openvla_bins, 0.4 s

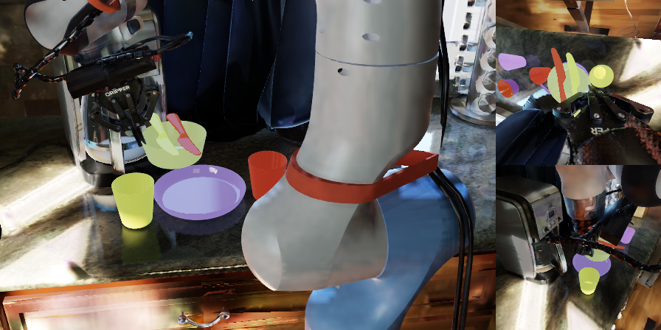R -192 -48 1025, 28 80 53, -93 37 -6, 2. Camera 639, 0 -87 -50

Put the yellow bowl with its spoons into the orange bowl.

210 114 153 128 128 127 0
